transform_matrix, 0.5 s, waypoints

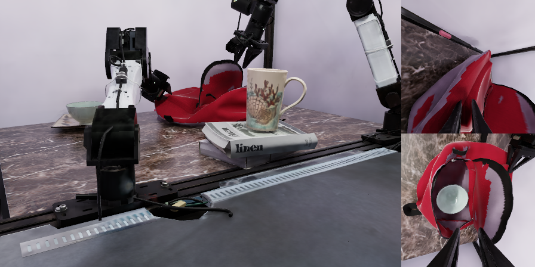R 411 -166 201, 39 16 -91, 84 34 42, 33. L 593 20 85, 43 -76 -49, -8 -57 82, 18. Camera -552 563 269, 83 -49 -25, -51 -86 -1
right matrix: -0.375 0.839 0.394 0.411 0.927 0.339 0.159 -0.166 0.000 0.425 -0.905 0.201; gripper: 0.033
left matrix: 0.897 -0.084 0.434 0.593 0.313 -0.571 -0.759 0.020 0.312 0.817 -0.485 0.085; gripper: 0.018

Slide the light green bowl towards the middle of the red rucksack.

right matrix: -0.376 0.838 0.395 0.412 0.927 0.341 0.158 -0.166 -0.002 0.425 -0.905 0.200; gripper: 0.034
left matrix: 0.824 -0.296 0.483 0.591 0.300 -0.497 -0.814 0.016 0.481 0.816 -0.321 0.172
